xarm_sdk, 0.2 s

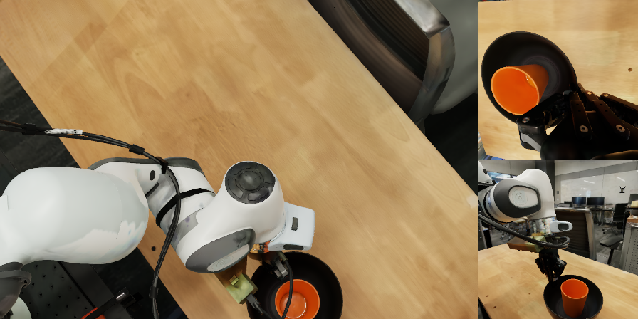R 464 -218 112, -3 -21 -98, 0 98 -21, 4. Camera 289 -360 1478, 18 23 -96, 79 -61 0
arm.set_servo_cartesian([463.7, -218.0, 111.9, -168.0, -1.6, 179.8])
arm.set_gripper_position(38)

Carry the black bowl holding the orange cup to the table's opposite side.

arm.set_servo_cartesian([470.9, -267.9, 84.8, -168.1, -0.2, 180.2])
arm.set_gripper_position(0)
